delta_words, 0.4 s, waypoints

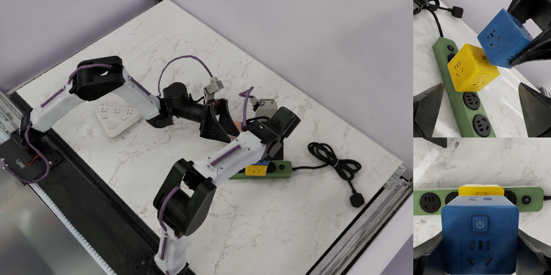R 149 1037 651, 0 79 61, 100 0 0, 60. L 78 1066 732, 91 -13 -40, -39 -64 -67, 85. Camera 1175, 0 83 56, 100 0 0

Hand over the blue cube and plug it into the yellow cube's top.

R left 3 down 20 near 5 tipnear 1 cw 1 tipleft 1 close 42 L right 0 open 1
